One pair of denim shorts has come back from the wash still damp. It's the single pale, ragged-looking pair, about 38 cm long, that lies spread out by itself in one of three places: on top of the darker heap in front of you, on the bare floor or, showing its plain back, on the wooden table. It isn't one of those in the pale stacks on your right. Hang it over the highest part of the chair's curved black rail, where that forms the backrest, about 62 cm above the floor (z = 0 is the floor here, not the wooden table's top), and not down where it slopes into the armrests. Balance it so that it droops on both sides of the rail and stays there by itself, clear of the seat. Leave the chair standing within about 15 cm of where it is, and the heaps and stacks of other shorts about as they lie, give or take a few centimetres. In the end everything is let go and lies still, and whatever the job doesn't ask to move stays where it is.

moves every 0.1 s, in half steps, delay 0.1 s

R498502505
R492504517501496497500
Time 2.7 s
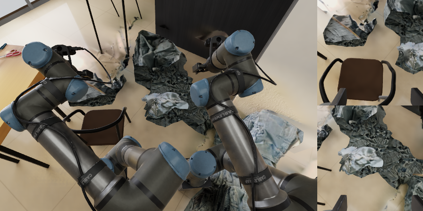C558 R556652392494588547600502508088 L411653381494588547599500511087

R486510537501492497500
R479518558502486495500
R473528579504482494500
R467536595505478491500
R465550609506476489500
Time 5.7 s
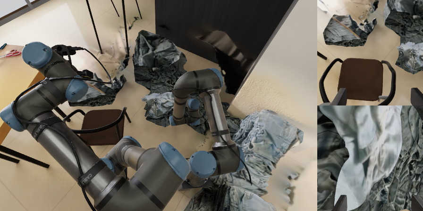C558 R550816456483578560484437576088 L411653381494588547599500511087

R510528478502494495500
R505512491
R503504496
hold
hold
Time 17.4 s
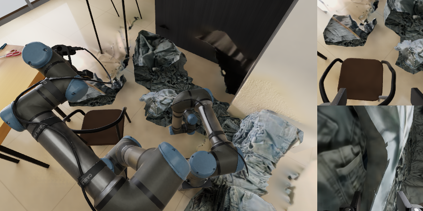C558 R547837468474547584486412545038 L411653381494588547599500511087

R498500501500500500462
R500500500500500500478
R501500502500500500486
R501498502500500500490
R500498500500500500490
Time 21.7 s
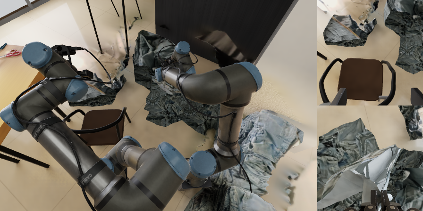C558 R518727462479593530439464570010 L411653381494588547599500511087

R515418394488488493491
R515428400488490493491
R515440409488490493491
R515452423490492493491
R512462437491494495491
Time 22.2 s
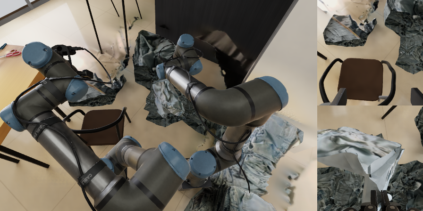C558 R522710440483597518431475568010 L411653381494588547599500511087

R510474451494496496491
R505482469
R500492487
R498498496
hold
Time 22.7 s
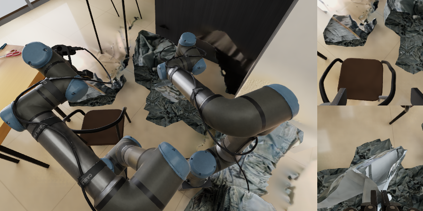C558 R524706432485598514429479567010 L411653381494588547599500511087

hold
hold
hold
hold
hold
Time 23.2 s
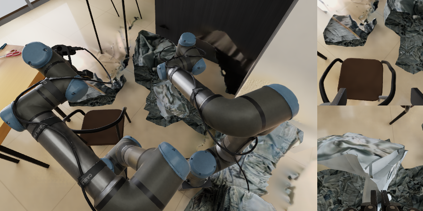C558 R523706432485598514429479567010 L411653381494588547599500511087

hold
hold
hold
hold
hold
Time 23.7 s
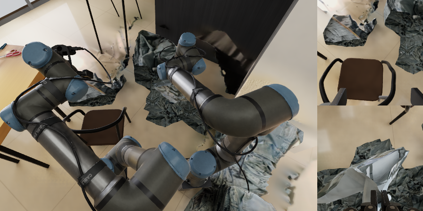C558 R524706432485598514429479567010 L411653381494588547599500511087

hold
hold
hold
hold
hold
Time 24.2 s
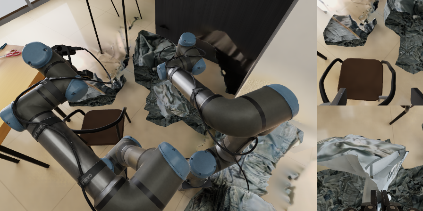C558 R524706432485598514429479567010 L411653381494588547599500511087

hold
hold
hold
hold
hold
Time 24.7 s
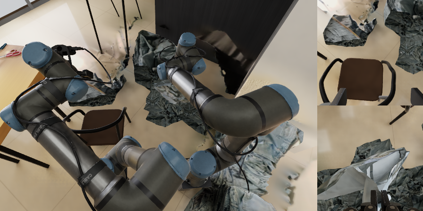C558 R524706432485598514429479567010 L411653381494588547599500511087

hold
hold
hold
hold
hold
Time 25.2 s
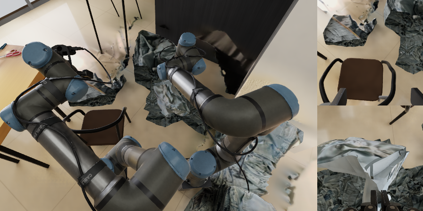C558 R524706432485598514429479567010 L411653381494588547599500511087

hold
hold
hold
hold
hold
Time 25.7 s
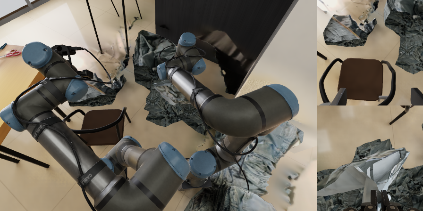C558 R524706432485598514429479567010 L411653381494588547599500511087

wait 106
R482492484501496502491
R434472438503484507491
R374450371506466513491
R336438305508450518491
R337440258507442521491
R362454231505438524491
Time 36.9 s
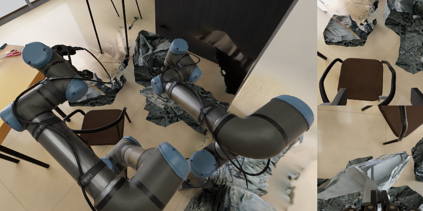C558 R501697407474596513418470549010 L411653381494588547599500511087

R400472233501438526491
R439492261499442522491
R470504313500452518491
R489508382499468512491
R498506448498486505491
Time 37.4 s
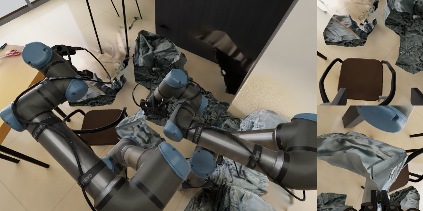C558 R483693351454589497412454508010 L411653381494588547599500511087

R499502487
hold
hold
hold
R492500502
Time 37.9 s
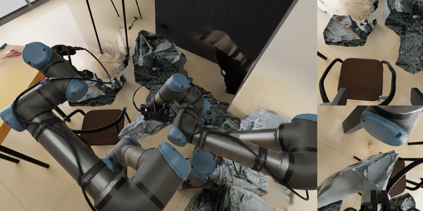C558 R483693350453588496412453507010 L411653381494588547599500511087

R470496507497502504491
R438490514494504511491
R407486519489506518491
R383488524486508522491
R368492529484508523491
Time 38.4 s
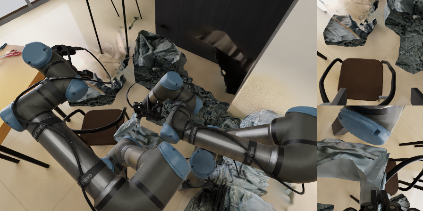C558 R471691352447584493416447511010 L411653381494588547599500511087

R359498533483506525491
R359504533481506526491
R363514533480504527491
R372522529481504525491
R388530526482502522491
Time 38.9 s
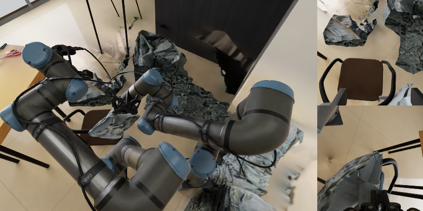C558 R436693360429569484430433524010 L411653381494588547599500511087

R406532522485502520491
R427532519486500518491
R449526513491500513491
R468518508493500508491
R486508504
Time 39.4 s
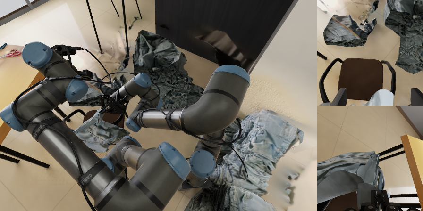C558 R421699363421558478438428531009 L411653381494588547599500511087

R496502502
hold
hold
hold
hold
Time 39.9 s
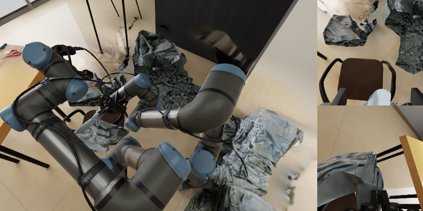C558 R420700363421557478439428532009 L411653381494588547599500511087

hold
hold
hold
hold
hold
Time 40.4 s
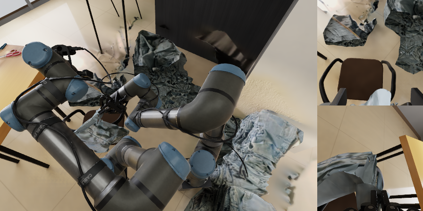C558 R420700363421557478439428532009 L411653381494588547599500511087

hold
R494512520501500502491
R484540569503500507491
R478570614504500514491
R486572608504500514491
R496542557503500507491
R499514516
